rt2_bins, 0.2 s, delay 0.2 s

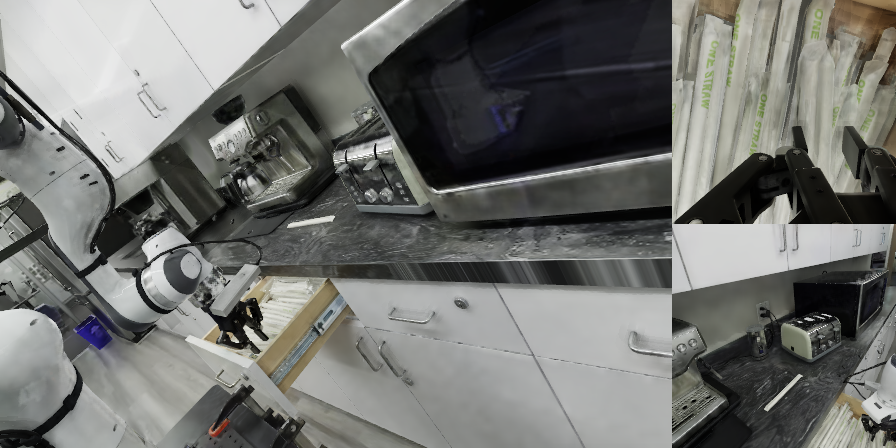R 323 214 -100, 5 0 -100, -96 -27 -5, 33. Camera 138 -698 333, 49 81 -32, 62 -58 -53

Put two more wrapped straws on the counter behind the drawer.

0 128 128 128 128 128 128 160
